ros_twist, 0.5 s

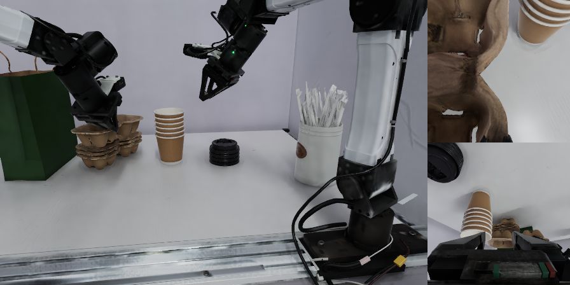R 335 -168 225, 31 52 -80, -86 51 0, 36. L 339 66 151, 56 -25 -79, -40 -92 1, 9. Camera -395 -84 339, 94 -13 -31, -13 -99 0

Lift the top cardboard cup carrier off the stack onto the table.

right_twist: {linear: {x: 0.000, y: 0.000, z: 0.000}, angular: {x: 0.00, y: 0.00, z: 0.00}}
right_gripper: {position: 0.036}
left_twist: {linear: {x: -0.140, y: -0.023, z: -0.021}, angular: {x: 0.02, y: 0.02, z: 0.31}}
left_gripper: {position: 0.006}
